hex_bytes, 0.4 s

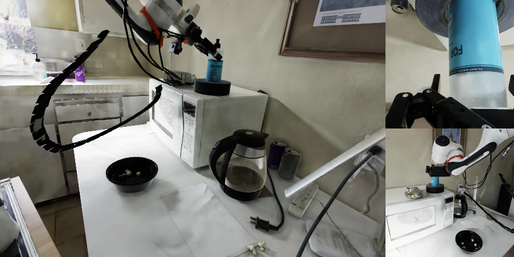R 101 16 849, 79 57 20, -23 -1 97, 87. Camera 465, 2 36 93, 100 -7 0

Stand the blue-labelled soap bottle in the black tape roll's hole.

7F78017FE80C8057F1000
